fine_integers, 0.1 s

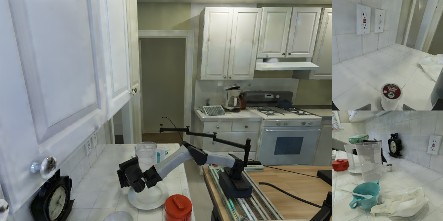R 641 22 265, 53 -84 -9, -83 -54 13, 56. Camera 464 861 871, -6 -96 -26, -100 6 0
64136,2164,26544,17201,-8134,14613,5609

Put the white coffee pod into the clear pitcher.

64138,1982,26418,17141,-8136,14568,5634
